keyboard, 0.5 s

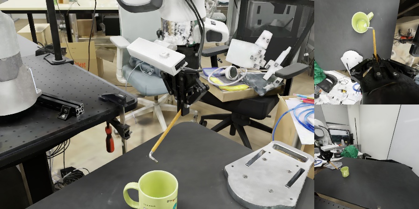R 61 339 596, 5 100 5, -64 -1 77, 8. Camera 548, 0 48 88, 100 0 0

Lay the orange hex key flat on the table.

> d1 f28 w43 k8 j9 x8
